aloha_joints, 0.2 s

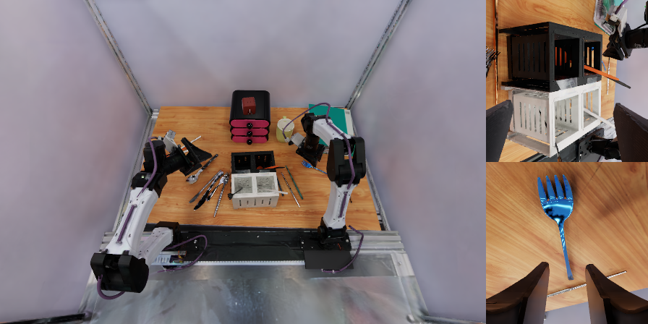R joints 6 117 89 -65 6 -47, 352 -316 56, -4 -11 -99, 79 -61 4, 30. L joints -4 50 44 -24 33 -46, 259 175 234, 69 -59 -43, 0 -58 81, 84. Camera -183 6 943, 52 2 -86, 0 -100 -2
[-0.067, 0.880, 0.761, -0.420, 0.567, -0.798, 1.00, 0.101, 2.039, 1.546, -1.137, 0.100, -0.817, 0.36]

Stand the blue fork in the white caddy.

[-0.067, 0.880, 0.761, -0.420, 0.567, -0.798, 1.00, 0.089, 2.063, 1.524, -1.097, 0.055, -0.814, 0.37]
